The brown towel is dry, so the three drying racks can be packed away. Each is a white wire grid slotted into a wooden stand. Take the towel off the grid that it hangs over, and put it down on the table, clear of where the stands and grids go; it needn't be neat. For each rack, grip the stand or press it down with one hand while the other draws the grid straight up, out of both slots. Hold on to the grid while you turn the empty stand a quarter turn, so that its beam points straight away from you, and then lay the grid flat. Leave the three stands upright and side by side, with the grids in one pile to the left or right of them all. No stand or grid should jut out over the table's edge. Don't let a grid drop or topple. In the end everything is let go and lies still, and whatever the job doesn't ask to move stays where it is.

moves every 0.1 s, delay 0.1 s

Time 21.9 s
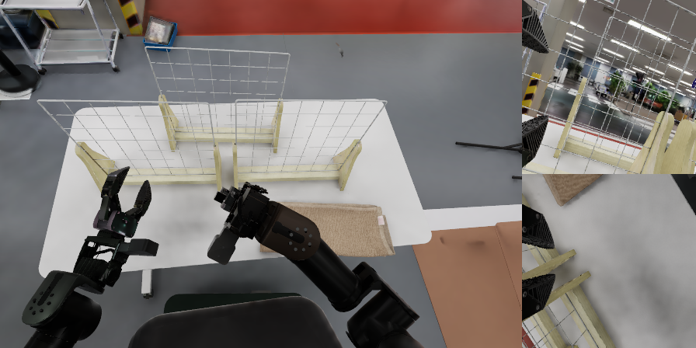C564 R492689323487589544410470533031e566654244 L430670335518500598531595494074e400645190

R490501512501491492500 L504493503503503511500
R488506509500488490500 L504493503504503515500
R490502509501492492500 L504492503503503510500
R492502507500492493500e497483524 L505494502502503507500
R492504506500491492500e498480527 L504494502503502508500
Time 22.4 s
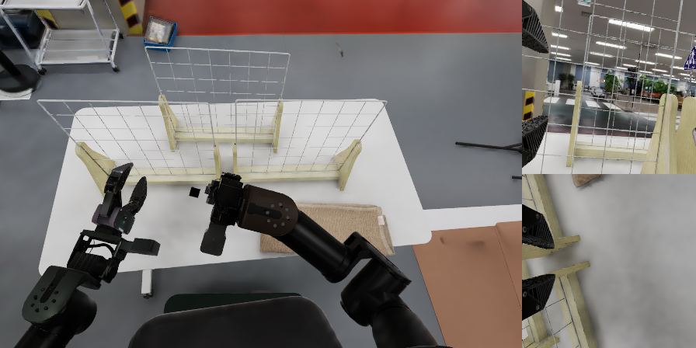C564 R486691327492590543403483517031e563647257 L431668336521501598511599497074e396644192

R495502509501492492500 L504495501502502507500
R495502505500494494500 L505495500502502505500
R495502504500494495500 L504495500502502503500
R495503503500494495500e497485516 L504496500501502502500
R495503504500494494500e497483518 L504496500501502502500
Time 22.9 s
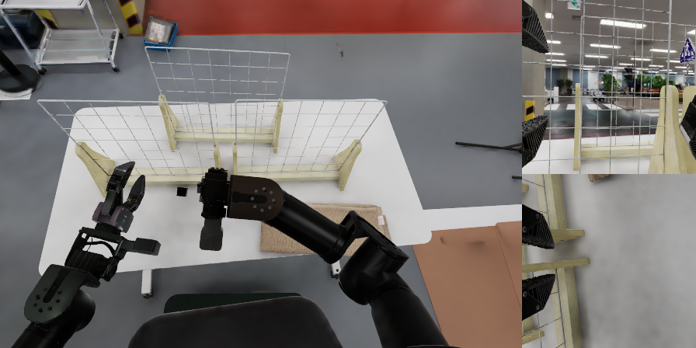C564 R482692330496591542400493504031e561641266 L431667337521501598501600498074e395643193

R498501505501495494500 L504496500
R498501502501497497500 L503497500
R498501501500498498500 L503497500
Re501492507 L502498500
Re503493506
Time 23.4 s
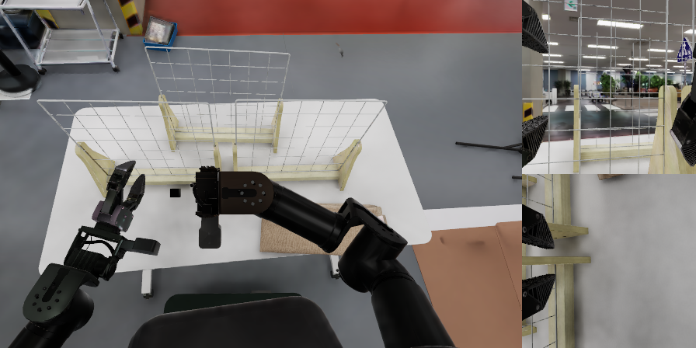C564 R481693331498591542400499498031e559636271 L432666337522501597500600499074e394642194

R503500501
hold
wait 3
R500502505 L501500505
R500503510 L502500510
R499505519501499500500 L504500519
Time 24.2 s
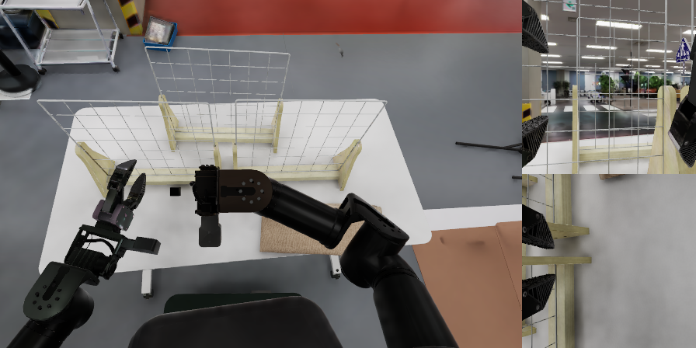C564 R481693332499591542400500497031e559634273 L432666338523501597500600499074e394643195

R498506523 L505499524
R500504518e497488510 L504498519
R500503515501500500500e498488509 L503498515
R500503515 L504500514
R501504514 L503499513
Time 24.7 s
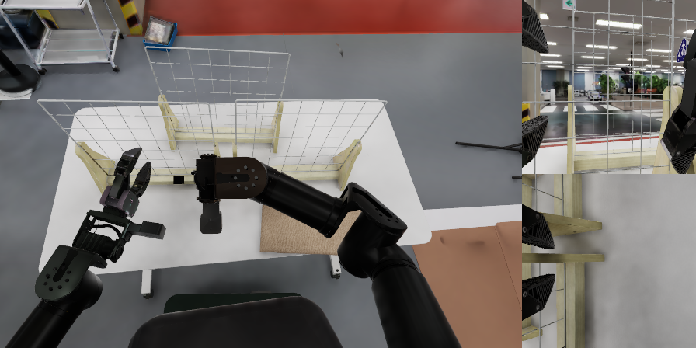C564 R480695341498590543400499496031e557630277 L434666347523501597500600499074e396646202

R499503510 L503500511
R500502508 L502500508
R499502507 L502500507
R499501507 L502500507
R500502507e499490506 L502500507
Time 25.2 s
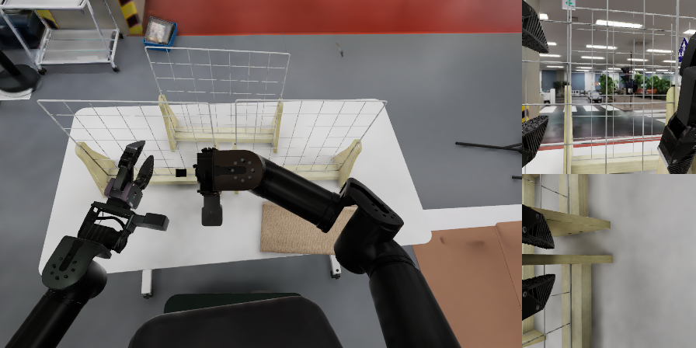C564 R480697346498590544400500497031e555628278 L435666352523500597500600500074e398648207

R500502507e499490507 L502500507
R502500506501500499468 L501500505500499500460
R500500503501500500468 L501500502500499500460
R499500501500500500478 L500501500500500500463
R499500501500500500488 L500502500500500500477
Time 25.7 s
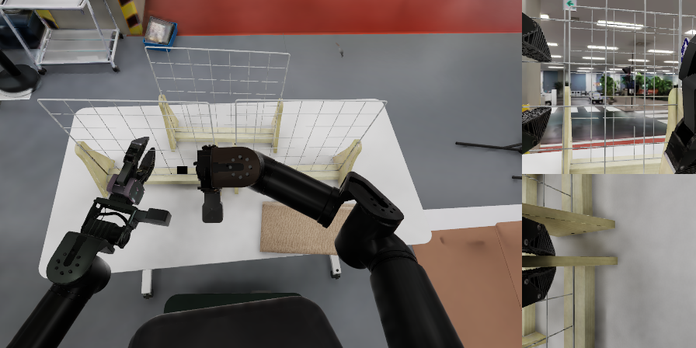C564 R481697348498590544400500496012e554625280 L436666354522500597500600500053e399649209

R499500500500500500488 L500501500500500500477
R499500500500500500488 L500501500500500500477
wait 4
L501498500
L501494499
L501481499
L501468500
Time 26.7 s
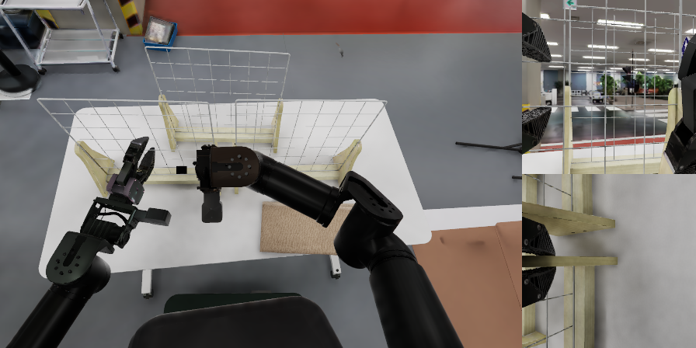C564 R480697348498590544400500496012e554625280 L435665354522501598500600499053e399649209

L502452500
L502444500
L502438500
L501437500
L501436500
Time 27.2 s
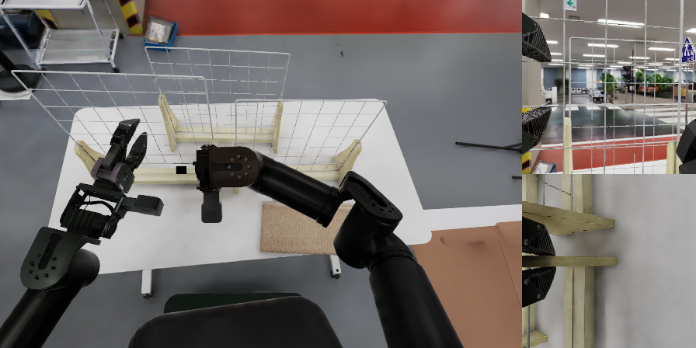C564 R480697348498590544400500496012e554625280 L435644354522503598500600497053e395646209

L501435500
L501435500
L500435500
L500442500
L499450500
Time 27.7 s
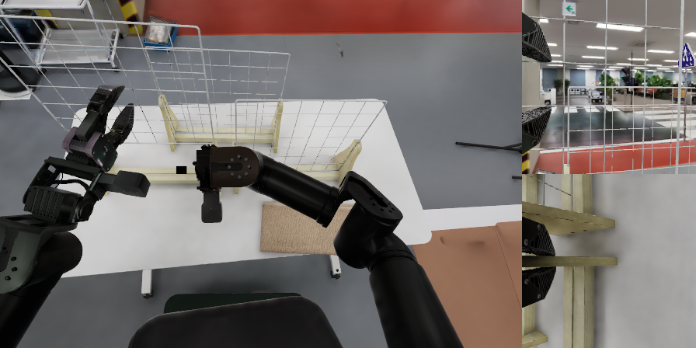C564 R480697348498590544400500496012e554625280 L436617354523502597500600497053e391643214

L499467499
L499479499
L500490499
L500492499
L500494500
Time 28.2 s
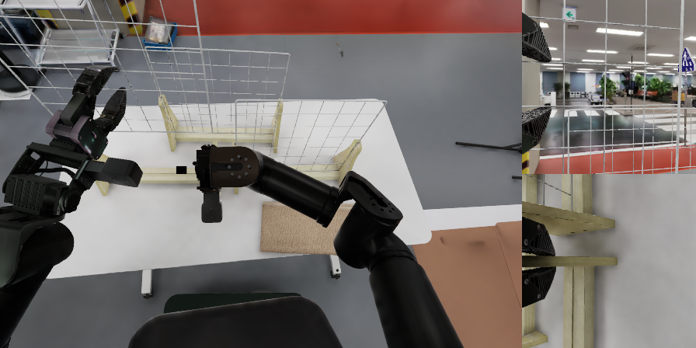C564 R480697348498590544400500496012e554625280 L436608354523501597500600499053e390642219

L499495500
L499495499
L499496499
L500498500
hold
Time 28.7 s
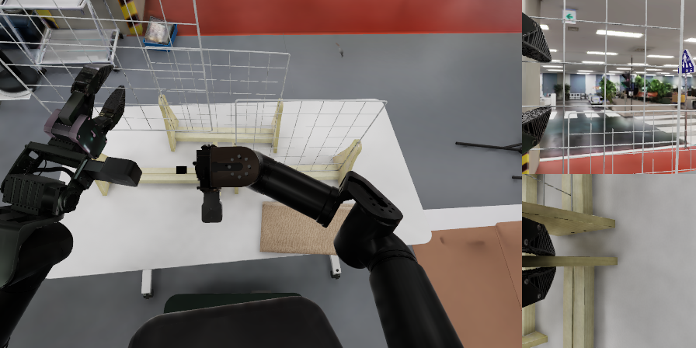C564 R480697348498590544400500496012e554625280 L436606354522500597500600500053e390642219

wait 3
R500497498 L500499500499500500490
R500493496 L499498500498500500490
R500486484 L499496499496499500490
R500482473500501501490 L498494499495499500490
R497487477 L501493499
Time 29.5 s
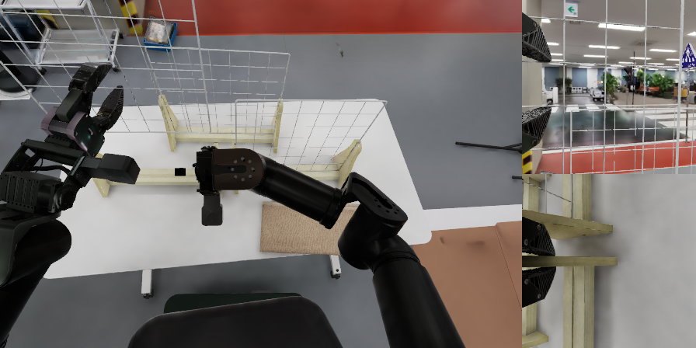C564 R481694344500590544400501497012e557626279 L435606354521505598500600495053e389641220

R498489476500501501490 L500495499498499500490
R503488471 L498496499496499500490
R502487464e517503496 L500494499496500500490
R500491475e512497500 L499495499
R505492478501501500490 L500495499498499500490
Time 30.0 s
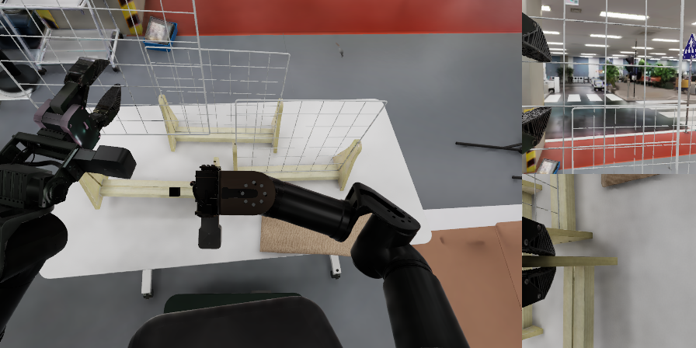C564 R482688329499590543400500499012e564629276 L435604354521510597500599489053e389640224

R513491473 L499497499496499499490
R513492466500501500490 L500495499496500499490
R507494478e513497499 L500496499
R512496482500501501490e517493500 L500495499498499500490
R523494482501502500490 L499497499496499500490
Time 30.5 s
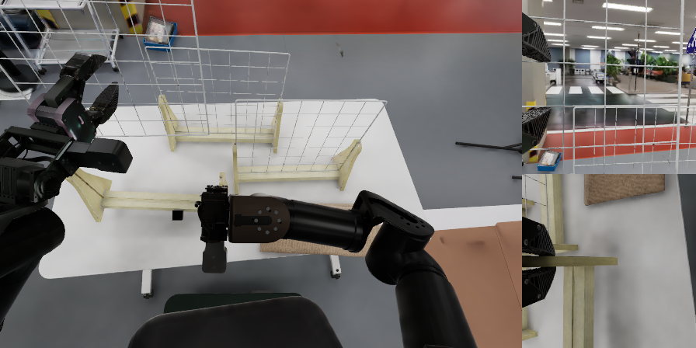C564 R488685317501590544400500502012e571630273 L434603354519516597501599484053e388639227

R528495477500502500490 L500496499496500500490
R516498483 L500496499
R519498488500502500490 L500497499498500500490
R527498488e526488495 L500499498496500500490
R533499486500503500490e532485493 L500497498496499500490
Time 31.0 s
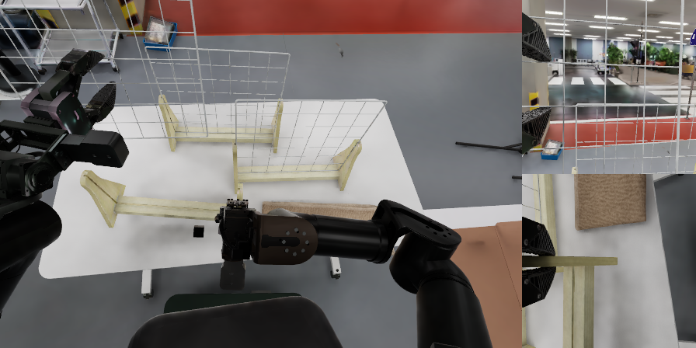C564 R500684309502590544400500506012e583629269 L433602353519522596502597477053e388637230

R522498491 L501497499
R522499492500501500490 L501497499498500500490
R529499492500502500490 L500499498496500500490
R535500491500503500490 L499498499496500500490
R522499494
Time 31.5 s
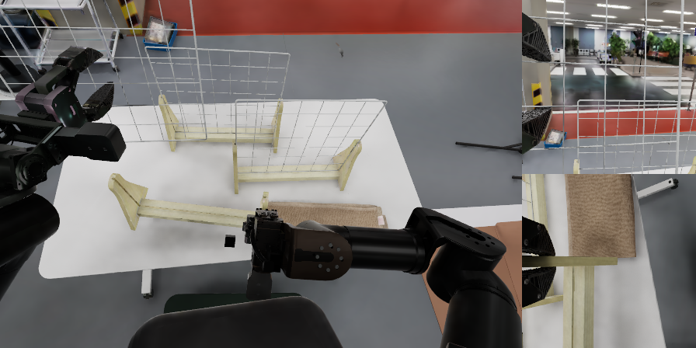C564 R515684304505590544401500510012e597624264 L433601353518527595502596472053e387635234

R523499494500502500490e521485490 L499499499497499500490
R529499493500502501490e526482486 L499501498496499499490
R536499492500503500490 L500498498496500499490
R523499494 L500499499497500500490
R522500494500502500490 L499499499498500500490
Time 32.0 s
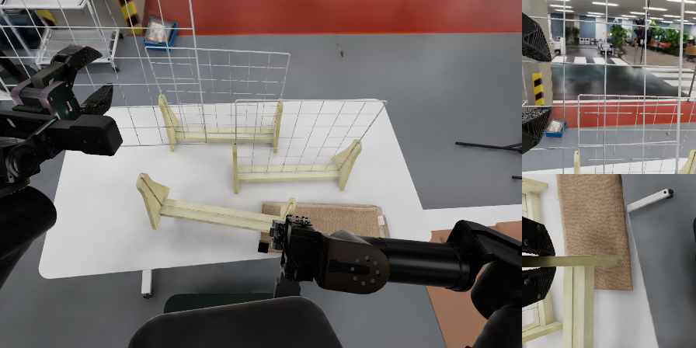C564 R529684301506590543401500514012e609617255 L433601352517533593503594466053e387633237

R529500493 L499502498496500500490
R537500492500503499490 L498501498495499500490
R524499494
R522499494501502500490 L500500499498500500490
R528499493501503501490 L499503498496500500490
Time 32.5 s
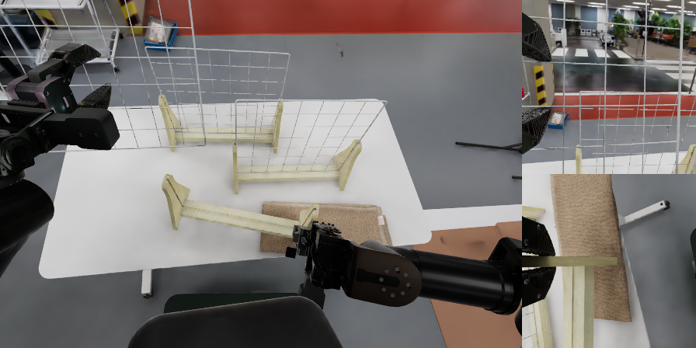C564 R543684298508590543402500518012e619609244 L433601352517538591503592461053e386631239

R537500491500504500490 L499503498495499500490
R524500494 L499501499497499500490
R524500493499502500490 L500501499498500500490
R528500491500503500490 L499504498496500499490
R537500491500505499490 L499505497495500499490
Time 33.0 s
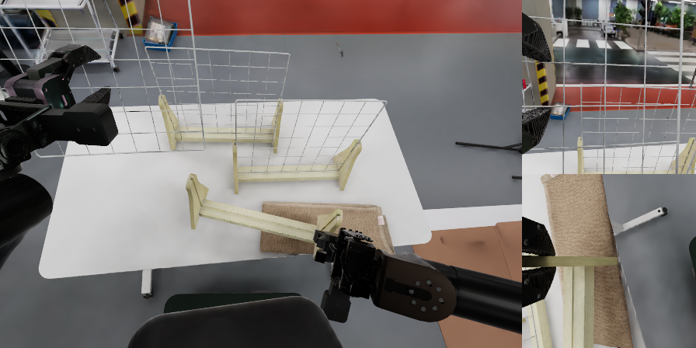C564 R557684294509590543403499522012e625599232 L432603351516543589504589456053e386630241

R523501492 L499502498497500500490
R525500492500503500490 L499503498497500500490
R529500491500503500490 L499506497496500500490
R537500489499505499490 L499506497496500500490
R523500492500503500490 L500504498497500500490
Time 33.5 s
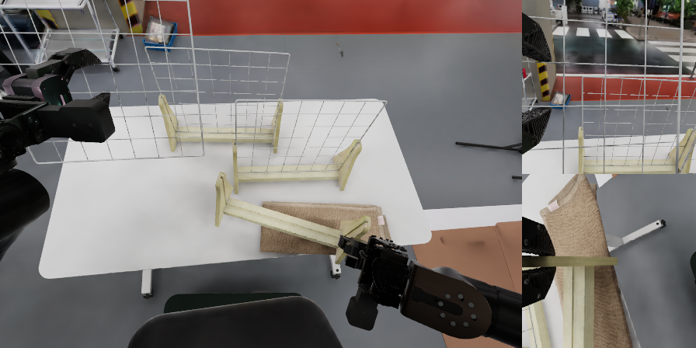C564 R573684290512590543404499529012e628587220 L432605349516549586504587450053e386628242

R524500492500504500490 L499505498496499499490
R529501490500505500490 L499508497496499499490
R537500489500506499490 L499508497496500500490
R525501492499504499490 L500507497497500500490
R525500491499504499490e496480490 L500507497497500500490
